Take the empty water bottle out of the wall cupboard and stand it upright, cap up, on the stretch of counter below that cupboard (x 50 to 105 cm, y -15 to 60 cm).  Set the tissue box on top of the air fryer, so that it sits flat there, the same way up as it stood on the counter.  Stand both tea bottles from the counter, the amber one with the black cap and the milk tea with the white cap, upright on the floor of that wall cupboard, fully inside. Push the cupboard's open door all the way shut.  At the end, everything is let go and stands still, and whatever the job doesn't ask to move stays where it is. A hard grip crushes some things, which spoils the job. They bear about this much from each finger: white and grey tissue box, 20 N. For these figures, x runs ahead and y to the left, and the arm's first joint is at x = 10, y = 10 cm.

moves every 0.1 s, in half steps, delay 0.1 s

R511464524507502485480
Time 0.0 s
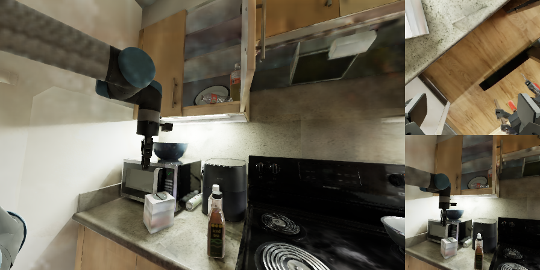C496 R448524364498600499548500412085

R521428548513502472480
R529400567517504460482
R527402565516504461500
R527402565517504460500
R527402565518504461500
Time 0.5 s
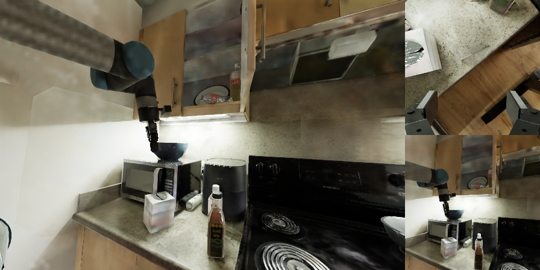C496 R453507375522597509545498411065

R527402565518504461500
R527402568516504461500
R526402567516504461500
R526402567516504461500
R527402565517504460500
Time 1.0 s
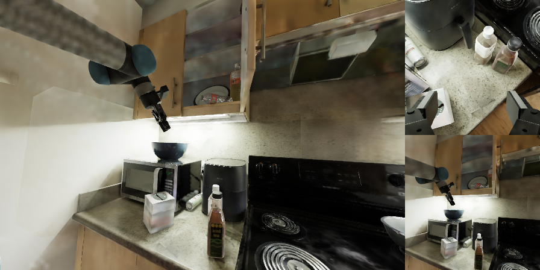C496 R459485390550584521542497409065

R529402567517502460500
R529402567517502460500
R526402567517504463500
R526402567516504461500
R526402567517504460500
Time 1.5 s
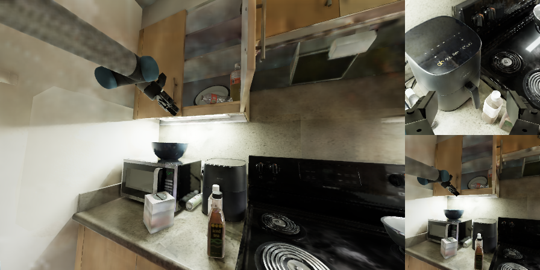C496 R466462405574561529539498408065

R526402567517504460500
R526402567517504460500
R524402566516504461500
R524402566516504461500
R524402566516504461500
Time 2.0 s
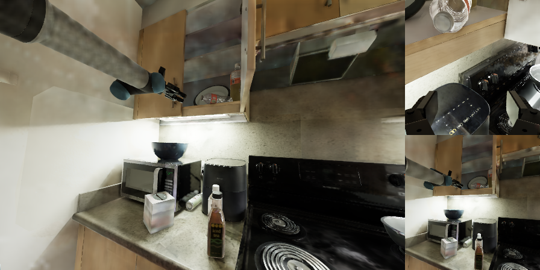C496 R472438420589530533535499406065

R526402567516504461500
R516440544508502473500
R507478521503500490500
R500506503
R499506502
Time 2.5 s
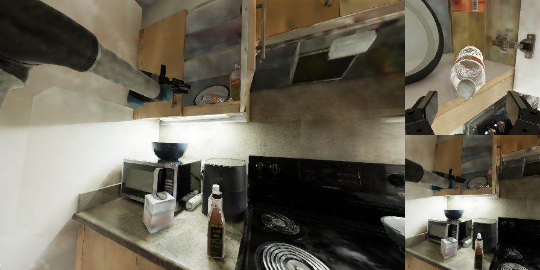C496 R475423429594509533533500406065

R499506502
R499506502
R502504501
R502504501
R522510515500502497500
R571524539503504490500
R620538558505506484500
R618534548504504485500
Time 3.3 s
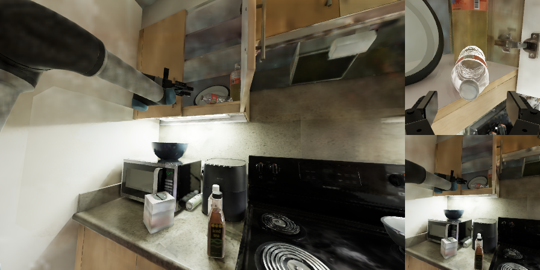C496 R482426433595505532532500405065

R567518525502502491500
R521502506
R502496501
R500496500
R500496500
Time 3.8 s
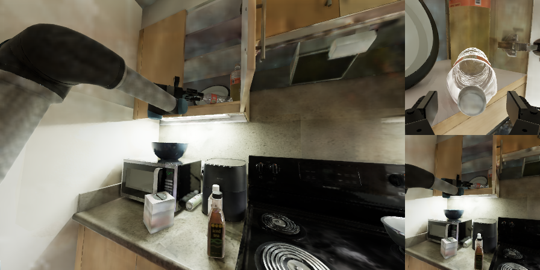C496 R494430438595500531531499405065

hold
hold
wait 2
R500500500502500501460
R500498500502500501460
R500498500500500500460
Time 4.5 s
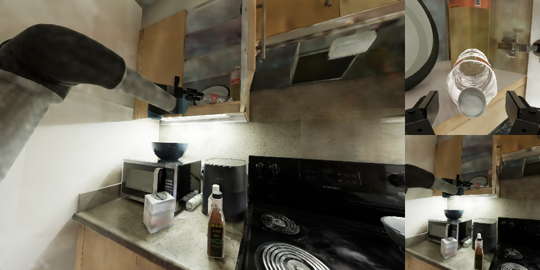C496 R494430438595500531531500405056

R500498500500500500460
R500500500500500500467
R500500500500500500473
R500500500500500500473
R500500500500500500473
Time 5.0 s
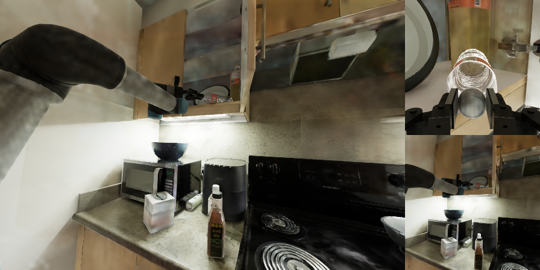C496 R494429438595500531531500405027

R486478486500504503490
R470454471499506502490
R448434443499510504490
R435430427499512507490
R425428414501516508490
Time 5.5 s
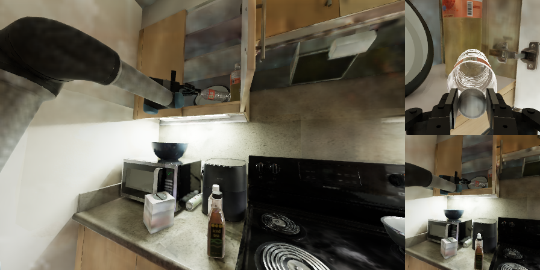C496 R488423432596502527527499404027

R424426413501516508490
R426428413501516508490
R426426413501514508490
R426428413501516508490
R425426412501516508490
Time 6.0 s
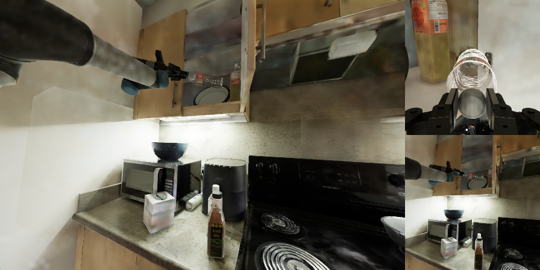C496 R472408414599509514514500401027

R426428413501516508490
R451450440502508504490
R459458452502508504490
R472470465500506503490
R475474470
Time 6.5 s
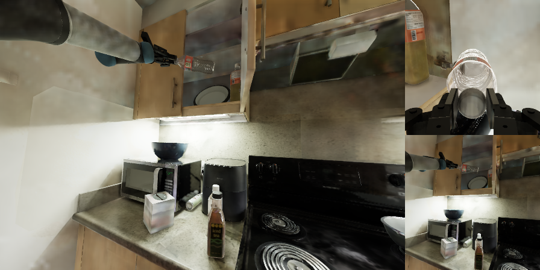C496 R460396401599514505505499400027

R490488484
R498496493
R499498494
R499498494
hold
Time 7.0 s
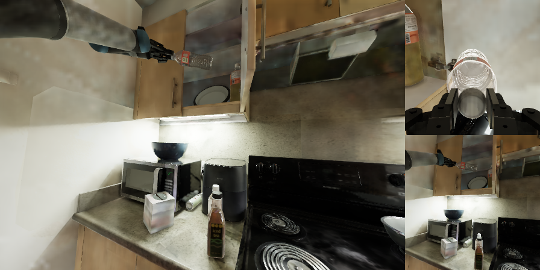C496 R458394398599515504504500400027

hold
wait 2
R499508504499498502490
R497528516497494507490
R496556530492490514490
R494590546484486523490
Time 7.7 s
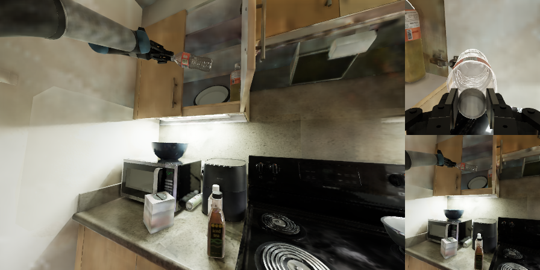C496 R457397399598517506506499400027

R489618555479482529490
R481644562476478537490
R471666564472476542490
R460684560470474547490
R446694551469474552490
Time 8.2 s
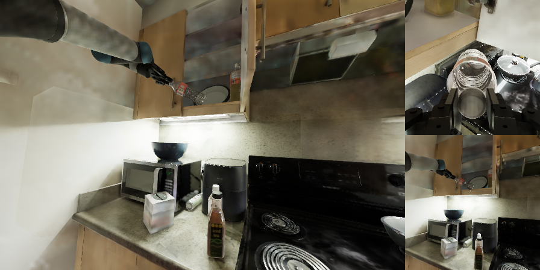C496 R453426412588544515524486404027

R433702541469474555490
R422700530469474557490
R412696517471474559490
R404682505471476559490
R397666494474478558490
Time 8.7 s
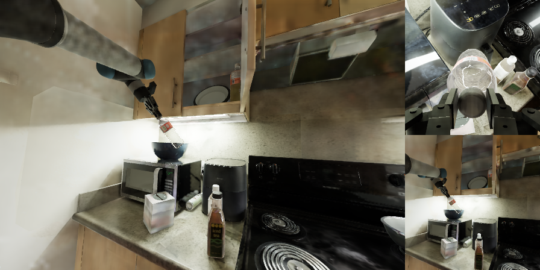C496 R436470419557581516551481416027

R398648487476482555490
R401630482479484552490
R407608479482488547490
R418586478485490542490
R431568481487492536490
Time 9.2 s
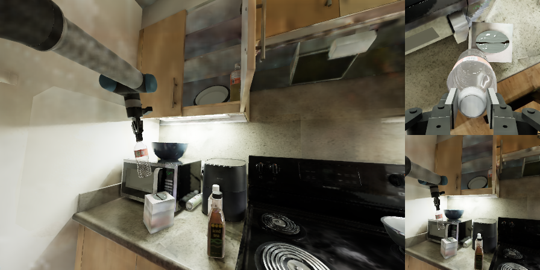C496 R413500416517598506567493426027

R451548484492494527490
R471530492495498516490
R490514497498500506490
R498504499
hold
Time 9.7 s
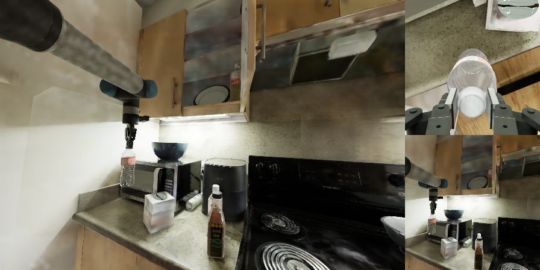C496 R404508414502600502570500429027

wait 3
R502520504
R502564510
R503622515
R502666510
R500678500
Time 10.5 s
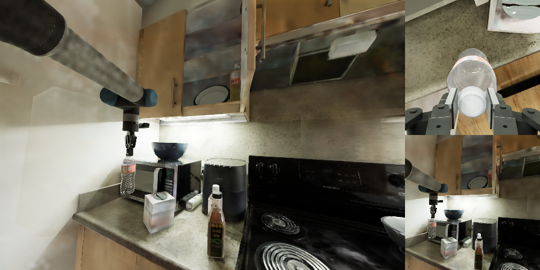C496 R404521415502600502570500429027

R499658489
R500610487
R501554493
R501516498
R500504500
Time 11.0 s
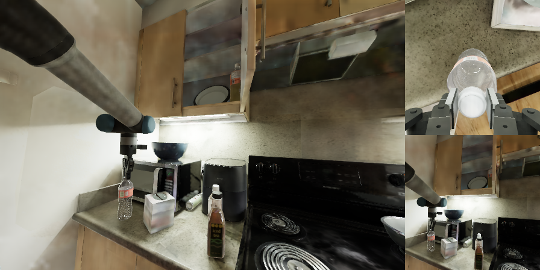C496 R404546414502600502570500429027

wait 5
R502510501
R502518501
R500526500
R500526500
R501522498
R501516498
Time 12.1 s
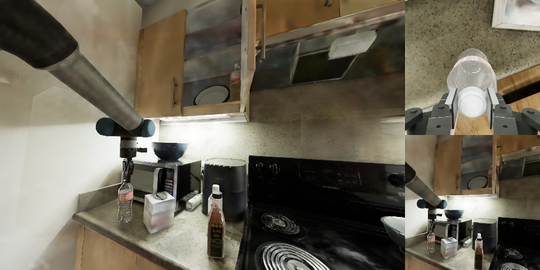C496 R404551414502600502570500429027

R501512498
R500512500
R500508500
R500504497
R500502497499500502538
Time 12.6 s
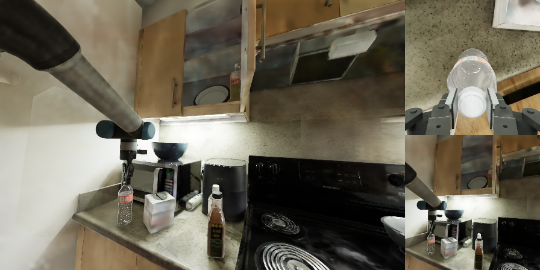C496 R404553414502600502570500429027

R500502497499500502538
R501500498500500500538
R500498500500500500529
R500476500500500500517
R498454499
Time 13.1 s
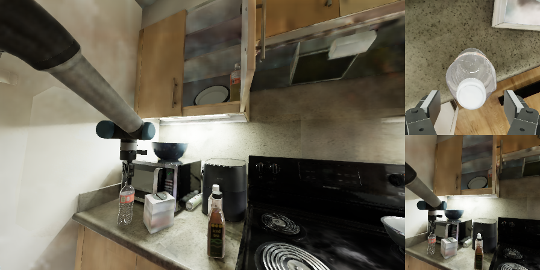C496 R404553413502600501570500429063

R500434503
R500432503
R501452506
R502474504
R501490506
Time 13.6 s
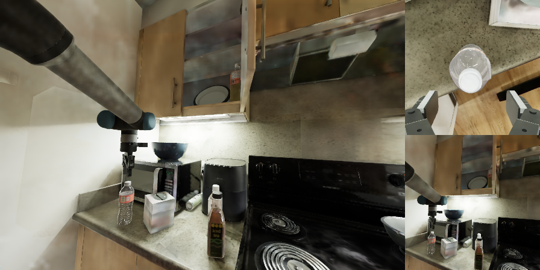C496 R404543413501600500570499429065

R501490506
R501490506
R502492504
R500494503
R500496503
hold
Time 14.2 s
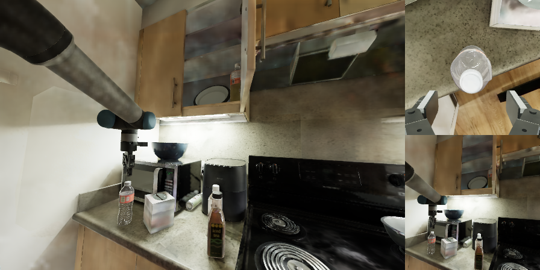C496 R404542413501600501570500429065

hold
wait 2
R512500502503500500500
R542500505508502499500
R588500512517504498500
R635502508525508497500
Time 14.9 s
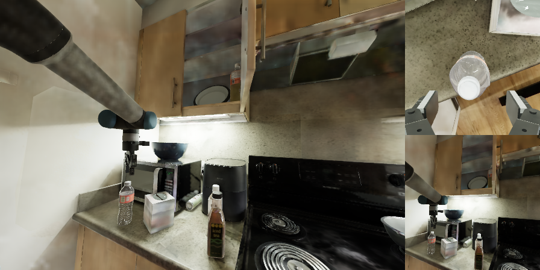C496 R409541415502600505570502428065

R675502499531510494500
R704500482536510488500
R723496461538512479500
R732490435538512472500
R728486408533514465500
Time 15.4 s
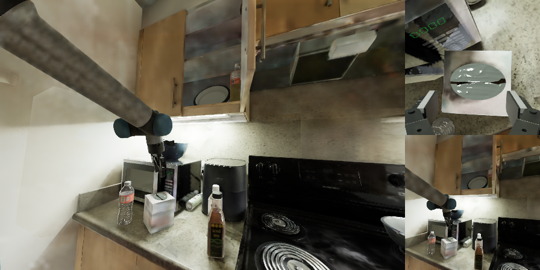C496 R451540413513594531565515426065

R711482384528514458500
R686482367522516456500
R657480362516516454500
R626482365508514458500
R592486382504512463500
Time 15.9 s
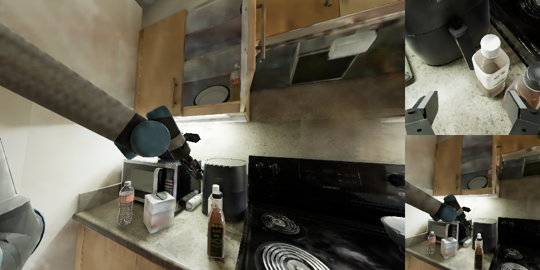C496 R495534387546576545561509421065

R564492405501510473500
R533498439501506483500
R513504472498504493500
R499508492
R497510497
